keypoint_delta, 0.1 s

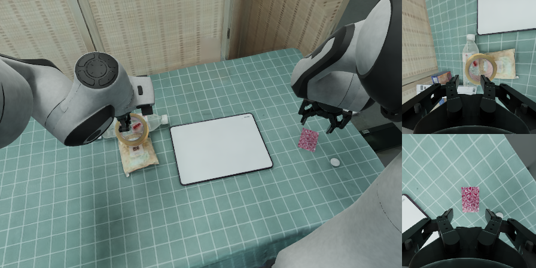R 366 710 518, -1 100 0, 90 1 -43, 68. L -205 629 498, -11 90 43, 18 44 -88, 47. Camera 803, 1 83 56, 100 -1 0

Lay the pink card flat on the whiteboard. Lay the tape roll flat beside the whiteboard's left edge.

R505517506505501496498500502 L498514512505502496502498504
